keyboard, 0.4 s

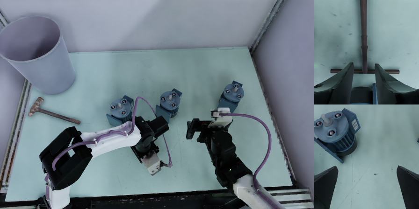R 180 779 344, -14 29 95, 98 17 10, 90. L -56 905 298, 0 100 2, -83 2 -56, 32. Camera 926, 2 88 47, 100 -2 0

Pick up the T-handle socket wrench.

L> f5
